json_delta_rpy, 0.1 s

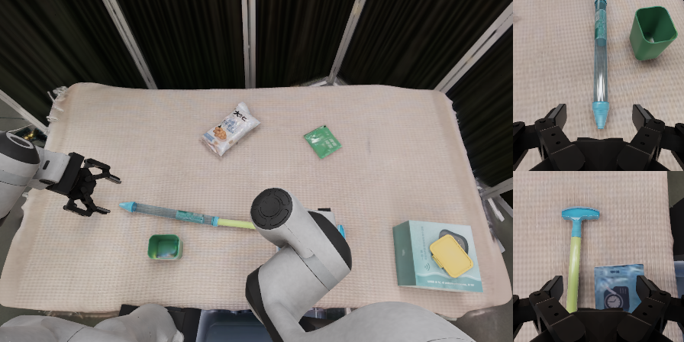R 265 -120 108, 1 -30 -95, -100 -7 1, 85. L 323 406 102, -3 -54 -84, -100 5 1, 76. Camera 146 -15 848, 37 5 -93, 13 -99 0

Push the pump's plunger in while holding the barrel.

{"right": {"position": {"x": 13.0, "y": -13.4, "z": -1.2}, "rotation": {"roll": 3.4, "pitch": 0.5, "yaw": -1.1}}}
